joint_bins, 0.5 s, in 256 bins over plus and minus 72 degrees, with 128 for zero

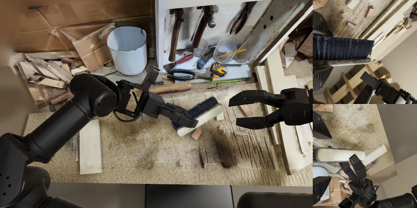R joints -42 -57 22 -137 -19 7 72, 335 -20 348, 8 81 -59, 48 49 73, 76. L joints 69 108 74 -112 110 52 -43, 335 91 271, -21 -89 -39, -66 -17 73, 59. Camera 159 202 864, 36 1 -93, 2 -100 -1

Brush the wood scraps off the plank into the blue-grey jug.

128 129 130 128 130 129 128 178 128 128 128 128 128 128 128 42
